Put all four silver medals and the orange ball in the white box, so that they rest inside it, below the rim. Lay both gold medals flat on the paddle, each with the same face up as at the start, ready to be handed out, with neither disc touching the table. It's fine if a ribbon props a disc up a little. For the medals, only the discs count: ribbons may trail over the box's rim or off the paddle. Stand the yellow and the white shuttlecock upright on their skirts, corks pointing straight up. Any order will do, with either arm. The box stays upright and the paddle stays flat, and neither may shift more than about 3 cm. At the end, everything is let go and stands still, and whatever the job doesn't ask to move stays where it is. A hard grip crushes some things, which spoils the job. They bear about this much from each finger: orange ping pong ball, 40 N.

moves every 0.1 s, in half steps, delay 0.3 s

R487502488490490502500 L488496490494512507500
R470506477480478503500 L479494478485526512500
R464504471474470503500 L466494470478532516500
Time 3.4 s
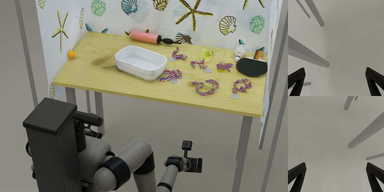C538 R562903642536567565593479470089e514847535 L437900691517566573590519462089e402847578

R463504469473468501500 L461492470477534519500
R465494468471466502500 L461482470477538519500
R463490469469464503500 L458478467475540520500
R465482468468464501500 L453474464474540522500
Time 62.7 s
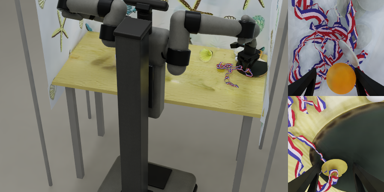C538 R633826734500600500577500564049e605730664 L488823747501600500457501410055e419729717

hold
R494492500500492500500 L496476500
R485484501500486500500 L494452500
R475482501498468501500 L468424505
R467484497499450503500 L445410512
R462488495499440503500 L414420517e472418389
R460490491498438501500 L401434515e477432380
R459490492498438501505 L391448517
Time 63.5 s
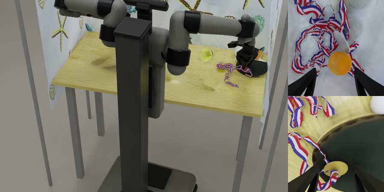C538 R630825735501600501566499575049e605728663 L485815746501600499456500410055e417723711

R457492494496436501505 L390454519
R460494491496436500500 L397474510
R460496491497436499500 L404484506
R459498492497436499500 L433488503
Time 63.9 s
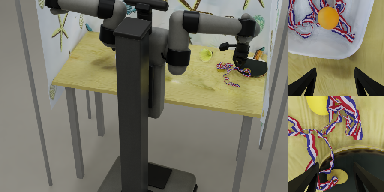C538 R623824735500600502526498596051e605726659 L467804749501600500456501410055e412712691

R459500494497436499500 L450492503
R456500497498436501500 L477494502
R455502499498436501500e503510508 L490494502
R458502503500436500500e503512509 L497494499
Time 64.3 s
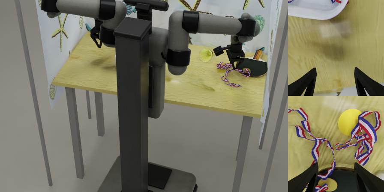C538 R615823734501600500481500598053e604725659 L450802750501600500457501410055e411709679

R460504500500438500500 L497494499
R456512495498444501500 L497494499
R459512498499450503500 L500494500
R468512501499468503500 L500494500
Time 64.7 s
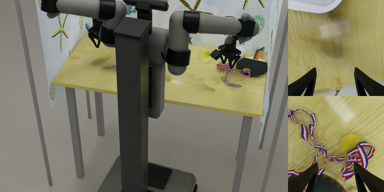C538 R608823735502600500440501580053e605727661 L448802751501600500458501409055e411709679

R475516501500484500500 L500496500
R484512497500492500500
R490504495
R495500498
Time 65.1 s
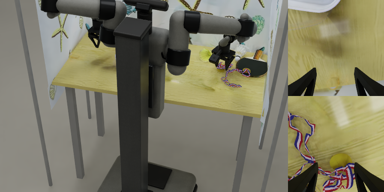C538 R601826735501600500420501560053e604729665 L448801750501600500458500409055e411709678

R495500498
R495500498
R495500498
R497500497
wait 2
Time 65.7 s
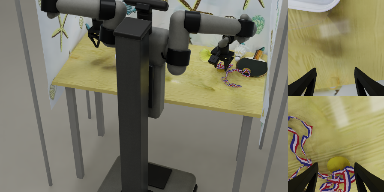C538 R600827735501600500419500558053e604729665 L448801750501600500458501409055e411709678

R497504497
R494508496
R495508498
R497512497
R497512499
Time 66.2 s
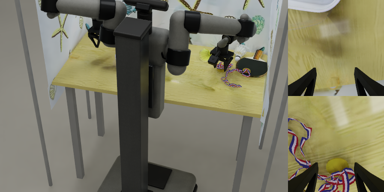C538 R600827735501600500418501557053e604729665 L448801750501600500457501410055e411709678

R495510498
R496508501
R499506503
R501508502
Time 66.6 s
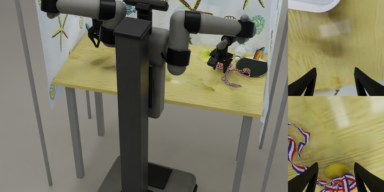C538 R599830734501600500418501557053e605730665 L448801750501600500457501410055e411709678

R503508503
R501508504
R500500500
R500500500
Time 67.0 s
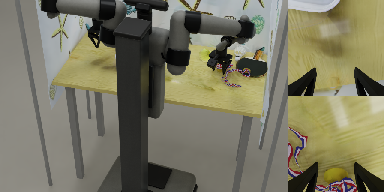C538 R598831734501600500418500557053e605731665 L448801750501600500457501410055e411709678

R504500500
R504502500
R508496504
R509492507
R509492512
R512496515
R514496516
R508498510
R506502504500500500471
R505502502500500500471
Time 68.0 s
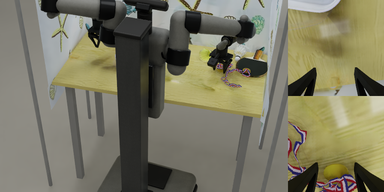C538 R600830735501600500418500557053e605731666 L448801751501600500457501410055e411709678

R505500502500500500484
R505500502500500500489
R505500502500502500489
R504500500500502500489
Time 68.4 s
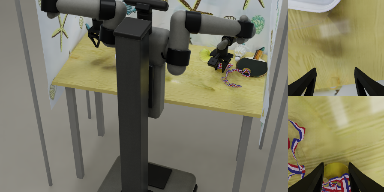C538 R600831736501600500418500557036e604732667 L448801751501600500457501410055e411709678

R504500500
R504500500
hold
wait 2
R504480500
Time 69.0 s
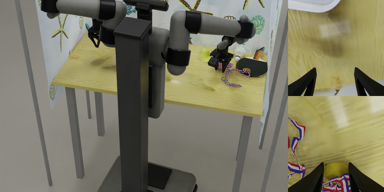C538 R600831736500600500418500557036e604732667 L448801751501600500457501410055e411709678

R504458500
R524428506499508498490
R545404513501518497490
R563414521501536497490
R575434519500552496490
